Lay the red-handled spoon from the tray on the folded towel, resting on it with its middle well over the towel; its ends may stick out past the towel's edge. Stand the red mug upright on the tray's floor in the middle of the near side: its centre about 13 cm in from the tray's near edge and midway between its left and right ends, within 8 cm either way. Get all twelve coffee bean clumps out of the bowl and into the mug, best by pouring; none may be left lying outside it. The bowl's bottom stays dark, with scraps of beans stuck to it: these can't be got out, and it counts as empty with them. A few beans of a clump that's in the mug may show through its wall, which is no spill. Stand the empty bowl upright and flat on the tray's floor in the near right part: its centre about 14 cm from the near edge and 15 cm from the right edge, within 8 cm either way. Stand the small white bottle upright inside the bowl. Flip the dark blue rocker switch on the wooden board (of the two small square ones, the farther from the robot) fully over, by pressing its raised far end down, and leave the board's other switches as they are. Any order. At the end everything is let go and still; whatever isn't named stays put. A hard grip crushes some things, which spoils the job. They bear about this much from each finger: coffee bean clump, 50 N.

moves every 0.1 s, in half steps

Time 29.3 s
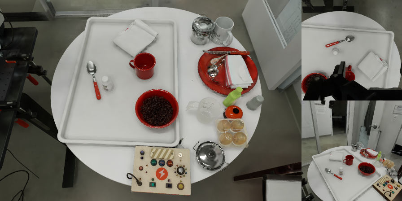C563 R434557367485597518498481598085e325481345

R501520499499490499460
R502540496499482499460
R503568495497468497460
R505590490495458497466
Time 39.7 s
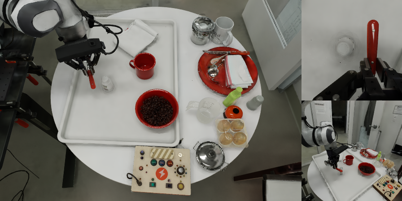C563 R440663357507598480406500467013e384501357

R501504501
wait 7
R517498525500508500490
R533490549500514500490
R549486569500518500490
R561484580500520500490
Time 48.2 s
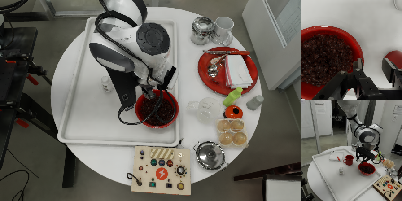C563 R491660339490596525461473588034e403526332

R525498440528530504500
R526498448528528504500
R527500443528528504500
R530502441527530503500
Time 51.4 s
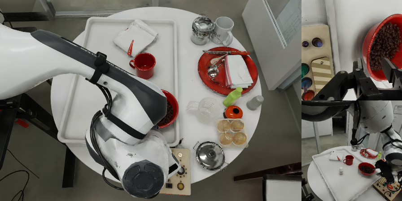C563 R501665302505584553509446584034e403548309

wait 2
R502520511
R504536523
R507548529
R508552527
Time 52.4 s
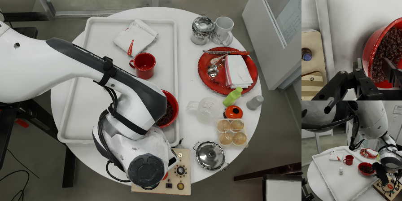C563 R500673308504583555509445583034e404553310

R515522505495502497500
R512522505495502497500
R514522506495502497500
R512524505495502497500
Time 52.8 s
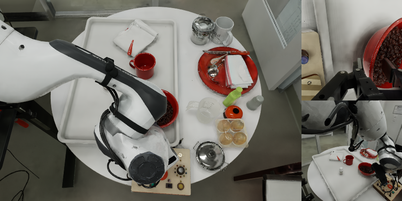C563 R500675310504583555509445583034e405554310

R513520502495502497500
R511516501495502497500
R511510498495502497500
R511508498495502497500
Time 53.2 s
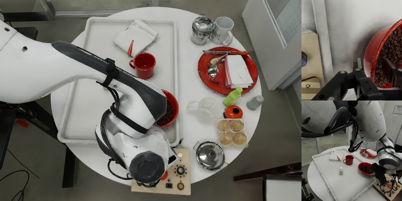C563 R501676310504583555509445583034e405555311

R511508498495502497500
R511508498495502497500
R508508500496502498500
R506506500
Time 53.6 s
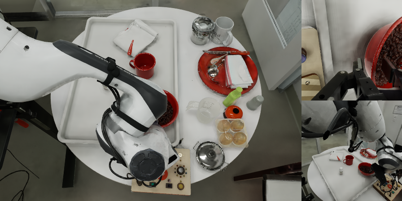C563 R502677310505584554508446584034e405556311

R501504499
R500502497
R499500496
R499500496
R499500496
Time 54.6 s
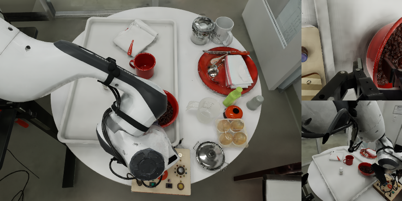C563 R502677310506585553509447584034e405556311

R499500501499500501466
R499498501499500501466
R499498501499500501468
R499498501500500500478
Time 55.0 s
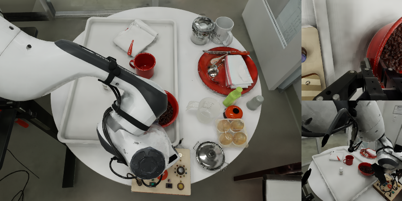C563 R502677310505585553509447584010e405556312

R499498499500500500488
R499496499500500500493
R500494500500500500493
R500494500500500500493
R500478500
R499460501
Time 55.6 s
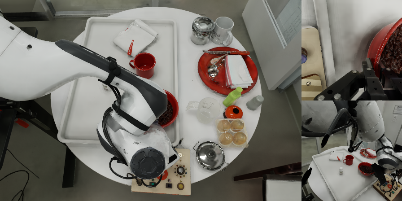C563 R502677310505585553509447584007e405555312

R495430518489498499493
R488402538477494502493
R475386560466490504493
R463378573457486506493
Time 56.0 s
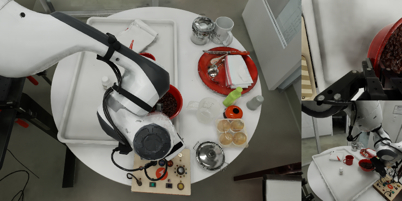C563 R506667314506589545507455589007e405545318

R449382578453486507493
R439390576450486507493
R432404571449486506493
R432416568447488504493
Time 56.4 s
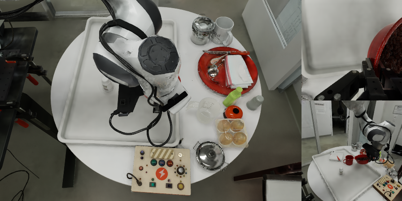C563 R503652327501597523502477597007e403526333

R435424566448488501493
R440428567448488501493
R444430566449488500493
R447430566449488500493
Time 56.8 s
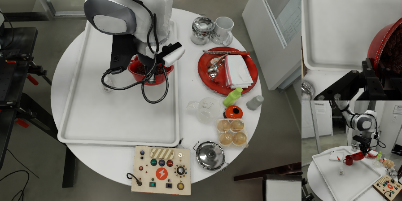C563 R498642339500600497497503600007e398515349

R458448543463490498493
R468466518479494497493
R475482493490496498493
R481492476494496500493
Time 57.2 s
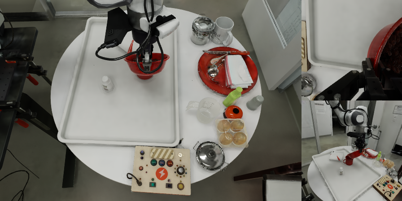C563 R495637344500599486495514599007e393511356

R486494478494496500493
R487494488496494498493
R490492498
R491492502
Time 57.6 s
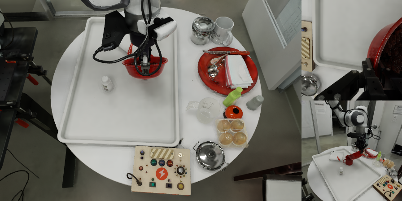C563 R494637342501599484494516598007e393510356

R494494505
R498498507
R501500504
R503504503
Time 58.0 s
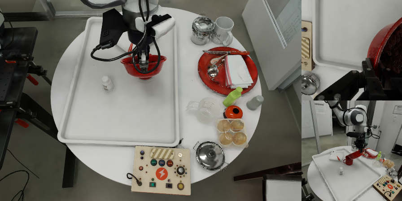C563 R493636343501599484493516598007e392509356

R504504499
R503504497
R503502497
R504502499
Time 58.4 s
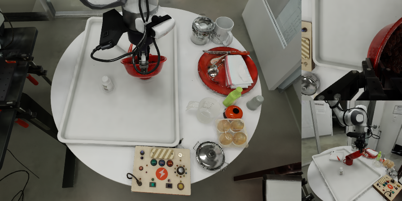C563 R493636342501599484493516598007e392509355

R503502500
R503502500
R503502500
R503502500
R503502500
R503498506492500500493
R504494510483502499493
R503490521470502500493
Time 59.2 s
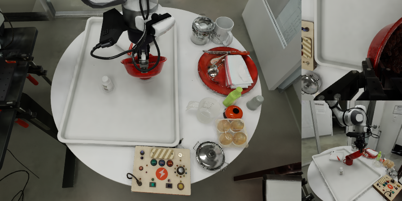C563 R493636343502598480493520598007e392509357

R501486531460502498493
R498486537453502499493
R498486537449504500493
R501484531450504501493
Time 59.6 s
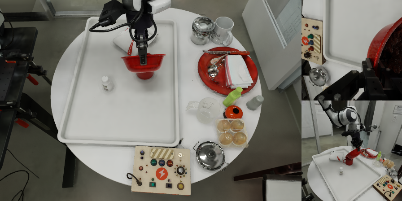C563 R492634350504592461494539592007e390510366

R506482527452504500493
R509480519456502499493
R509478516459502499493
R509478513462502499493
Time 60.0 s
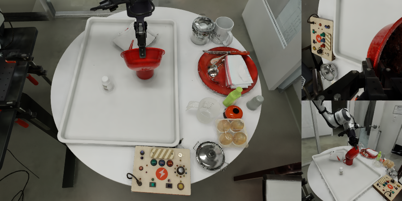C563 R492633355504583445495555583007e389514375

R509478513465504499493
R509480513467502500493
R508480515467502500493
R506480516467502500493
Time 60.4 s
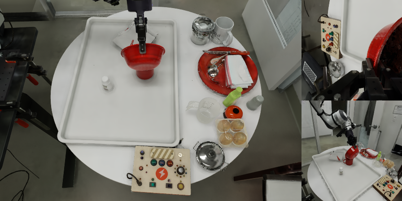C563 R492632358505576435495565576007e389518381

R508480517467502500493
R507480520466502498493
R507478520466502498493
R506478522466502498493
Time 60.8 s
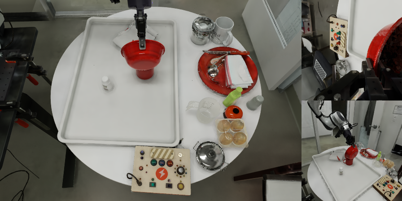C563 R492632362505568427496574568007e389523387

R507478523466502498493
R506476524466502498493
R506476524468500497493
R506476527466500498493
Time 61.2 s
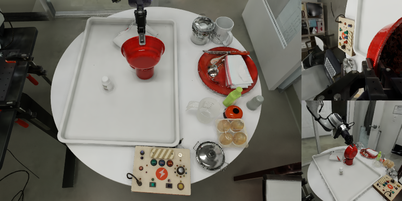C563 R491631366505559419497581559007e390528391

R504476529466500498493
R505478533463502498493
R504480534463502498493
R505482533465500497493
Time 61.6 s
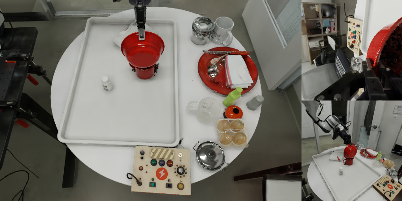C563 R491630370505548412497588548007e390535396

R506484524473500497493
R506484522475500499493
R503480519476502497493
R503478521475502499493
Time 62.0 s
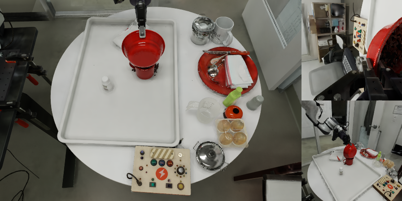C563 R492631372506541409498591541007e390542399

R500480524475500499493
R500482527475500499493
R499484523477500499493
R499482517483500499493
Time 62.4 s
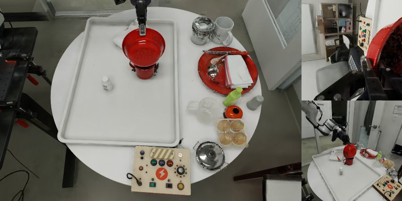C563 R492631375506535406499594534007e390548400

R498482513486500499493
R498478510489500499493
R497478508489500499493
R494478508490500501493
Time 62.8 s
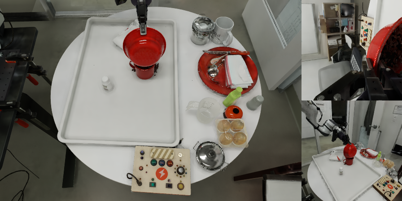C563 R492630375506532406500595532007e390550400

R494484508491500502493
R495492507494500503493
R498498504
hold
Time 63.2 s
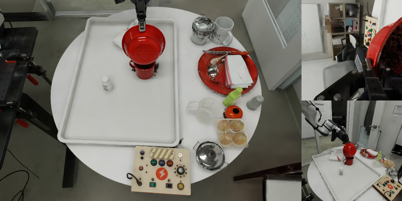C563 R492628376506529404500596529007e390551402

hold
hold
hold
hold
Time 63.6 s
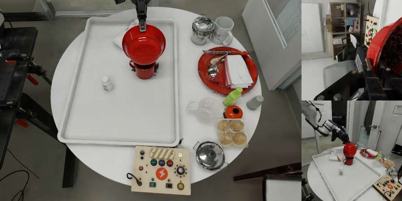C563 R492628376506528404499596528007e390552402

R497504500
R497504500
R497504500
hold
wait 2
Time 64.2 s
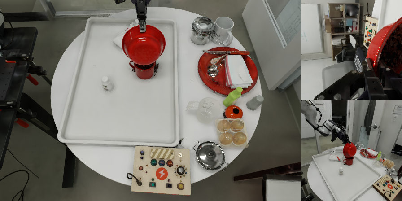C563 R492628376506529404499596529007e390551401

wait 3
R499496484511500501493
R502492469520500501493
R503484444537500502493
R499478423548500503493
R486480413558498505493
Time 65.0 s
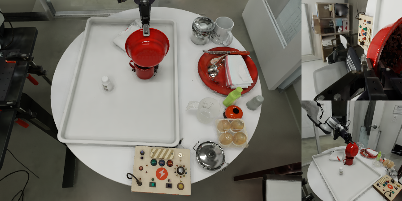C563 R496627368505542409499591542007e391541397

R472484412561498505493
R448502421563494508493
R427520434562492509493
R412536444563488511493
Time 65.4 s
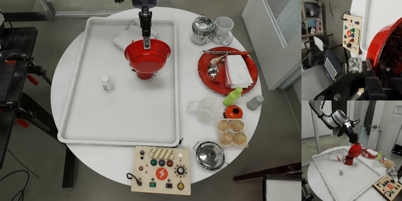C563 R495625354505565424497576565007e389522385

R405544451563486511493
R402544453563486511493
R404540452562486509493
R406536452562486509493
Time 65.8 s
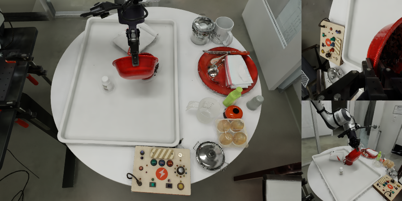C563 R485633344504584445489555583007e386509372

R411534454560486508493
R415532456560486508493
R419532457559486506493
R423532456559486506493
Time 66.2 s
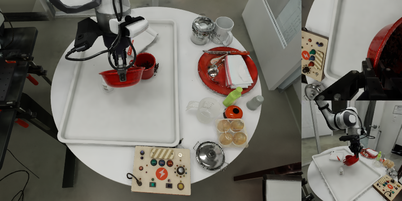C563 R475639335500596472481527594007e384502357

R429532456558486505493
R433532455555486504493
R437534457553486506493
R441538458552488507493
